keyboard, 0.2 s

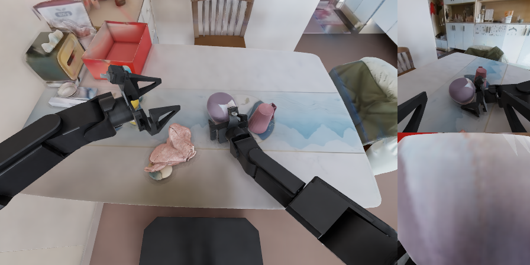R 94 556 383, -31 34 89, 94 -1 33, 96. L -76 323 292, 85 9 52, 52 -1 -85, 98. Base. Camera 573, 1 86 50, 100 -1 0

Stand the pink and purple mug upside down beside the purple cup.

R> w1 x11 L> z2
